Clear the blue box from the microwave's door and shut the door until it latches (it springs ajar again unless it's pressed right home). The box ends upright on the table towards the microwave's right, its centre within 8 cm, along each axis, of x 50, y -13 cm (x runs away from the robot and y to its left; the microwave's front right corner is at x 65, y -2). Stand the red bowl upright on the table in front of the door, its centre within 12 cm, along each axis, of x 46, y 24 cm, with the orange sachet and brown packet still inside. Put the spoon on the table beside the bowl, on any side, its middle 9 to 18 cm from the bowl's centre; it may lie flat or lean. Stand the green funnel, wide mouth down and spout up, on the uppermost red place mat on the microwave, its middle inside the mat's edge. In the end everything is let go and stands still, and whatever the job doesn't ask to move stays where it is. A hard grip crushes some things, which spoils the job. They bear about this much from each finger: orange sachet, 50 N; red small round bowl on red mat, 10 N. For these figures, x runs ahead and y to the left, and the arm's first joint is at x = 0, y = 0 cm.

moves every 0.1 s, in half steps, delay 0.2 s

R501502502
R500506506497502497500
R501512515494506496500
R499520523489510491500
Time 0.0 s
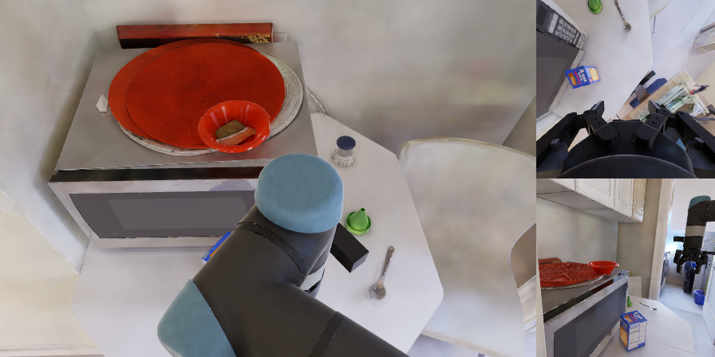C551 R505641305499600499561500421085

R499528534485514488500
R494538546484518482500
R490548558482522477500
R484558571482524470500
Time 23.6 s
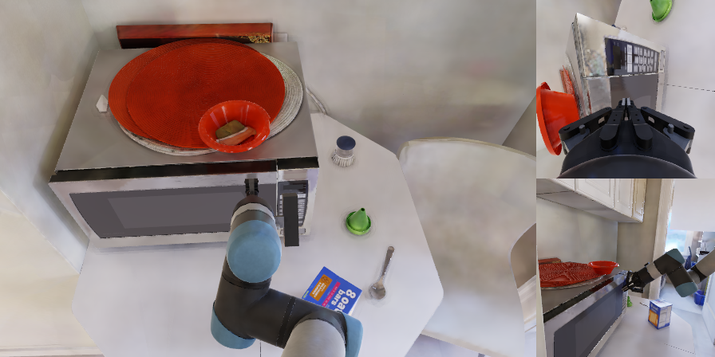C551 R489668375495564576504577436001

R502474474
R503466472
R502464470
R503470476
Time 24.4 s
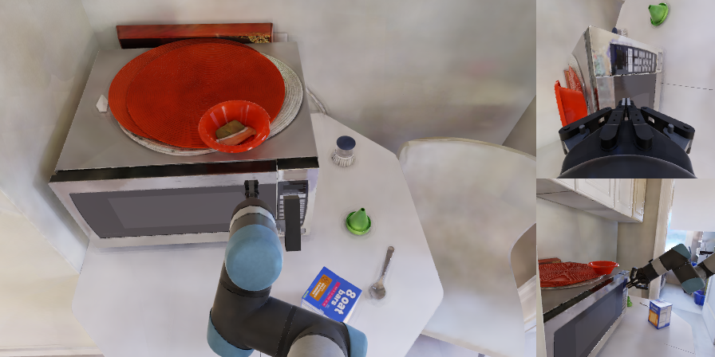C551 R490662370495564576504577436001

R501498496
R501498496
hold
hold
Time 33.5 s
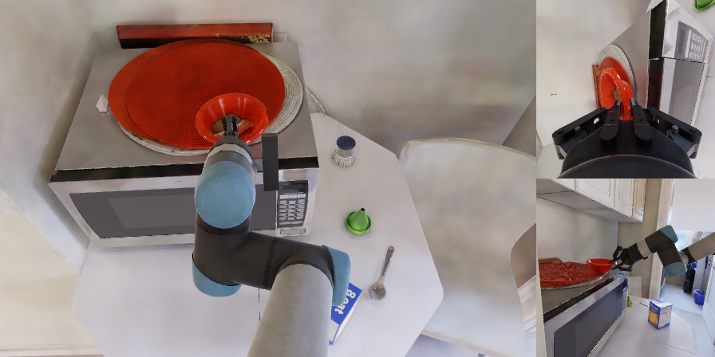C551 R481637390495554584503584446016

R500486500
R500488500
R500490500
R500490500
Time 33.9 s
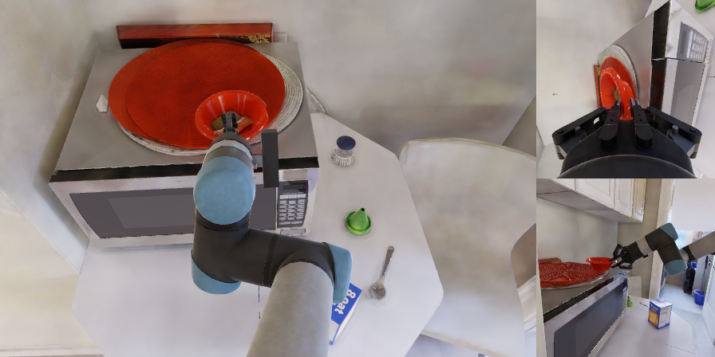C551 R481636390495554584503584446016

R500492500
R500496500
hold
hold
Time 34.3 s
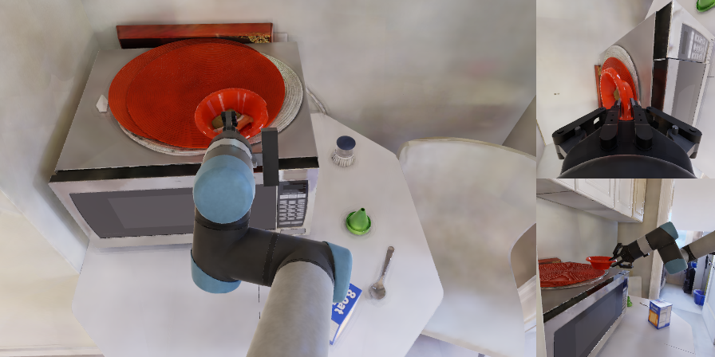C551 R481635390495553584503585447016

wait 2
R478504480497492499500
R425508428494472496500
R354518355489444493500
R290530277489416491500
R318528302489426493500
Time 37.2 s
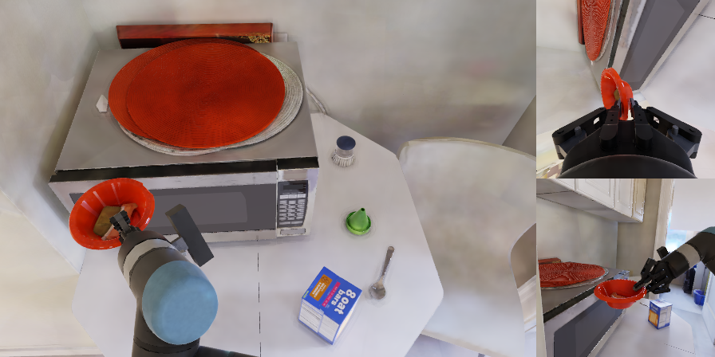C551 R439647341448559562540580456016

R579726522489472493500
R582738506492470496500
R578740489494468500500
R573730471497470505500
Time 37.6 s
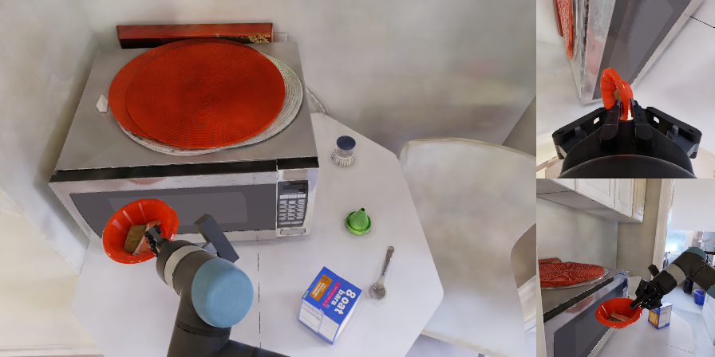C551 R447671345445564553548577457016

R562710458501472508500
R549684450504476511500
R537654447506480511500
R526620451506486511500
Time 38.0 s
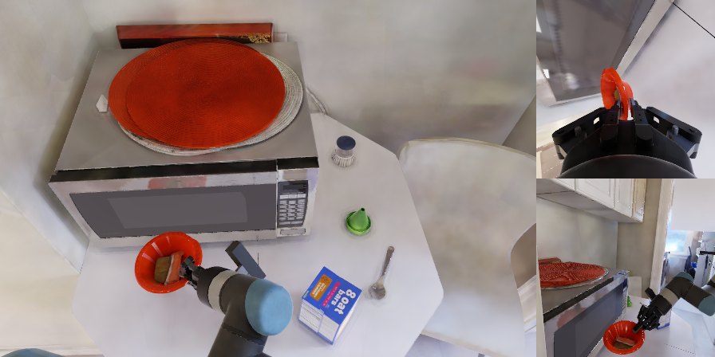C551 R456701341437564544552577464016

R517586463505490509500
R511554475504494507500
R506530487
R504514494
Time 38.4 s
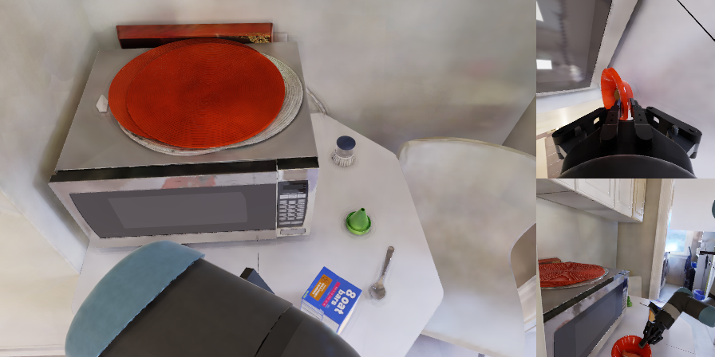C551 R459713336433561542551580468016

R501506497
R502504499
hold
hold
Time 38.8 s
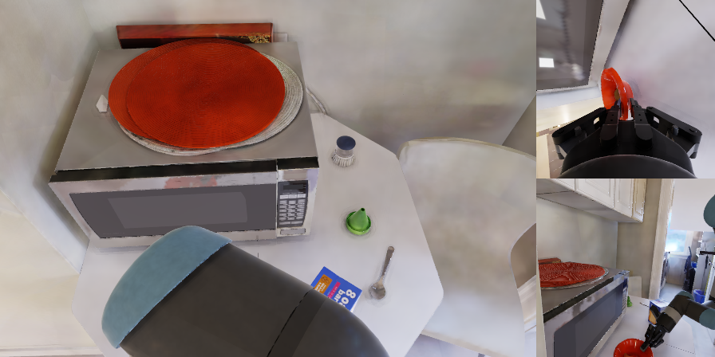C551 R459714335432560542551580469016

hold
hold
hold
hold
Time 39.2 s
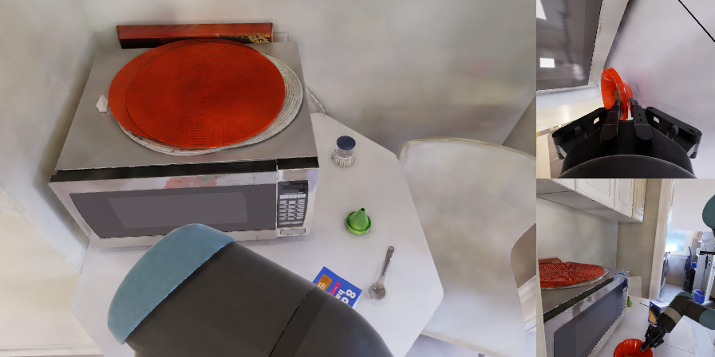C551 R459715335432559543550581469016

R500504500
R500508500
R500512500
R500514500
R500514500
R501512502
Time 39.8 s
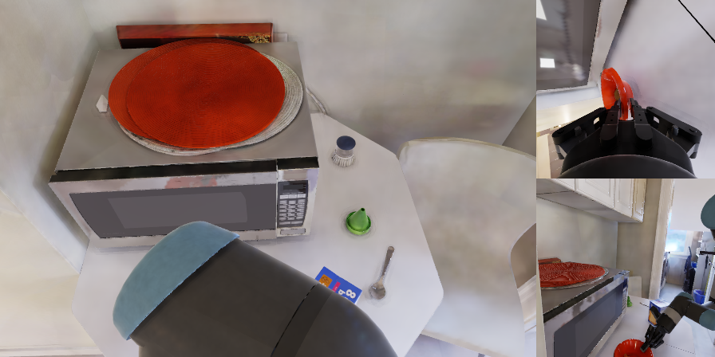C551 R459716335432559543550581469016

R501512502
R501510502
R501510502
R501510502
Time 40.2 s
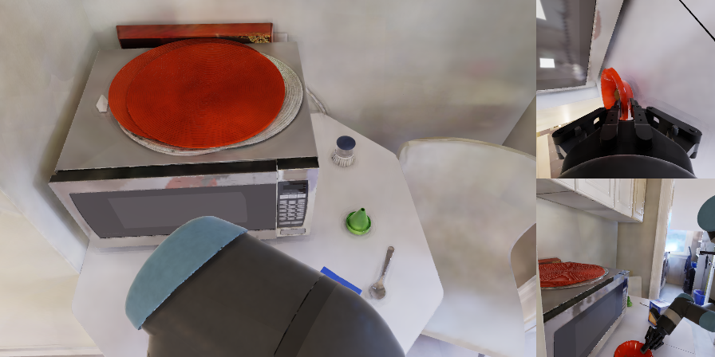C551 R459717335431559542550581469016

R501508502
R501508502
R501508504
R501508504
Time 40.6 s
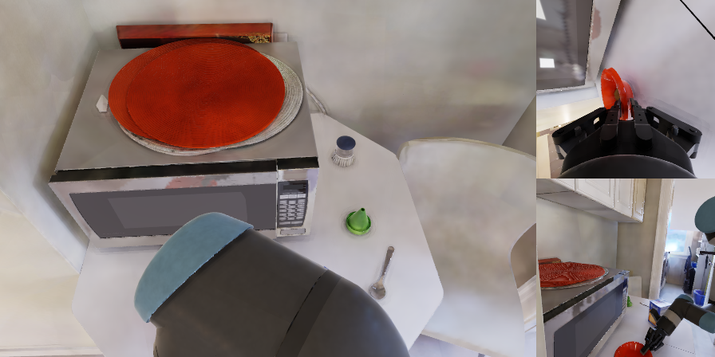C551 R459718335431559542550581469016

R501508504
R501508504
R501508502
R501508502
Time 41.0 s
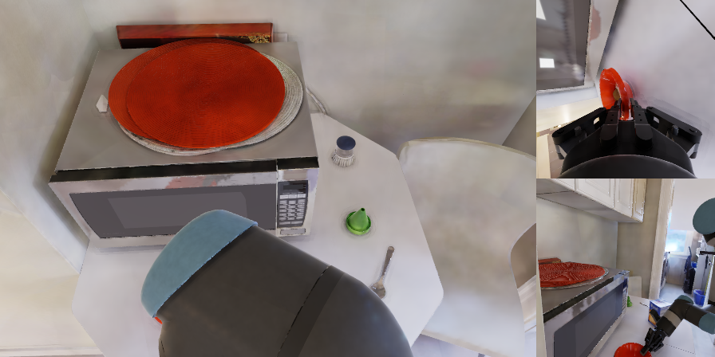C551 R459719335432559543550581469016

R501506502
R501504502
R501502504
hold
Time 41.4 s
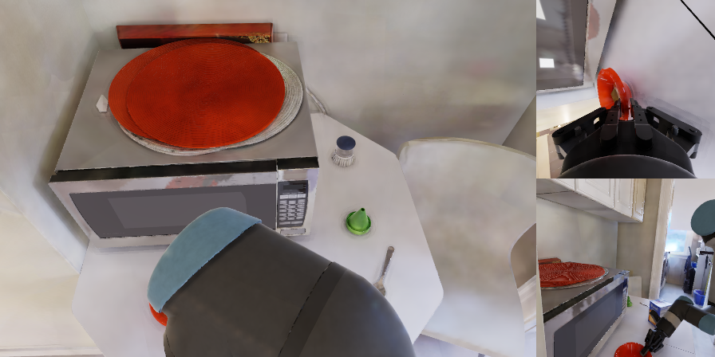C551 R459720335432559543550581469016

hold
hold
hold
R500500500500500500517
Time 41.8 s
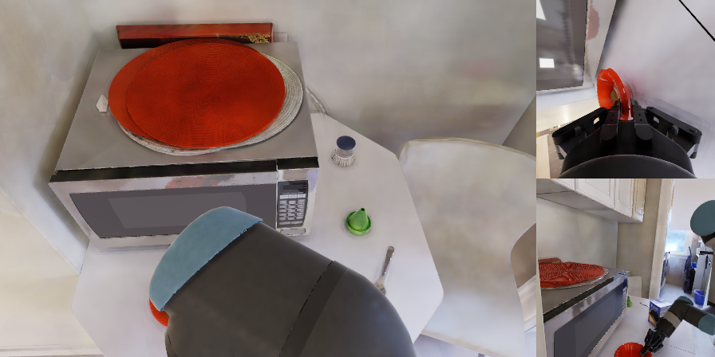C551 R459720335432559543550581469016

R499500498500500500517
R506494494498500501517
R515486489498500501516
R522478484
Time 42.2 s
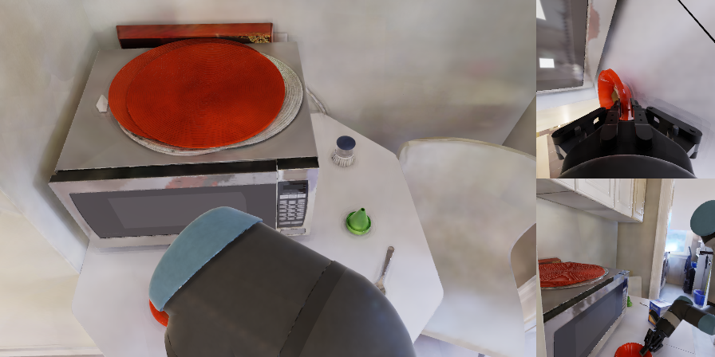C551 R459720335432559543550581469032

R527472480
R529468480
R531466479
R531464479
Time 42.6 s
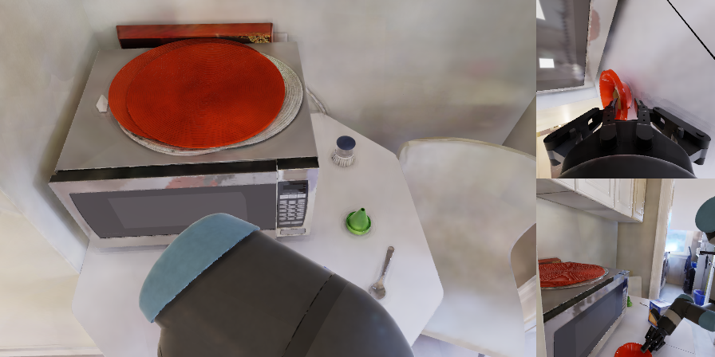C551 R462717333431559542550580468033

R524470484
R523470482
R523468482
R525466481
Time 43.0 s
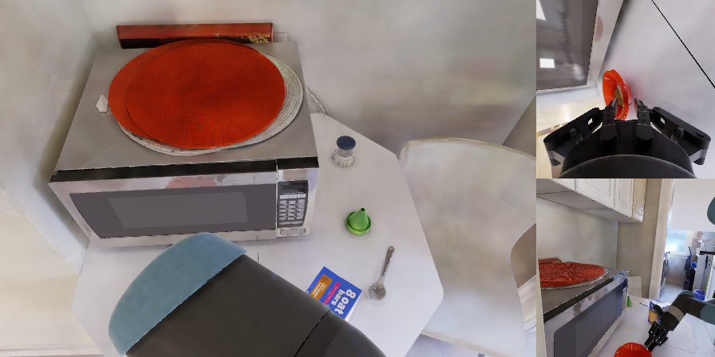C551 R465714332431559542550580468033

R520472485
R515480489
R508488491
R504492494
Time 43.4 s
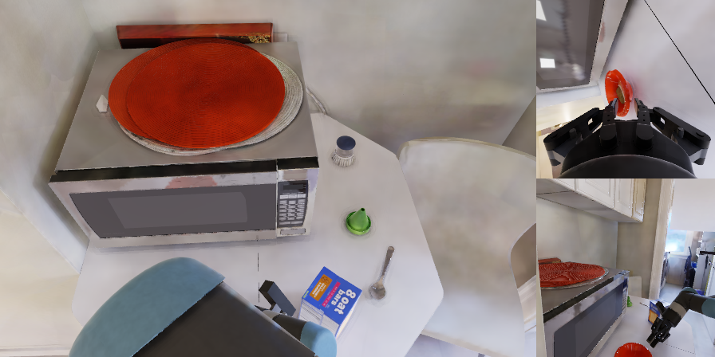C551 R468710330431559542550580468033

R503496495
R501498497
hold
hold
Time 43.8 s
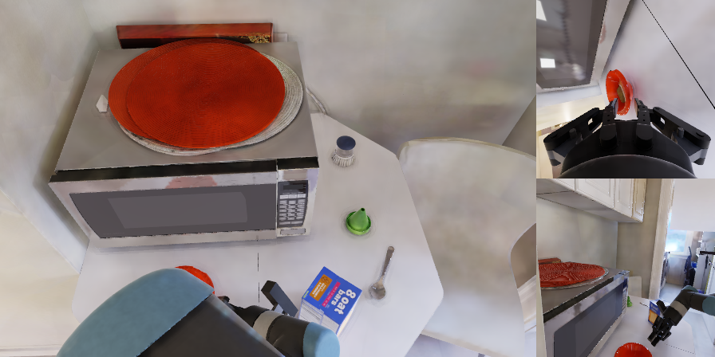C551 R468710330431559542550580468033

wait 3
R507500508499500496500
R526498527494496487500
R553490556486492477500
R579470590480488465500
R598442617476488453500
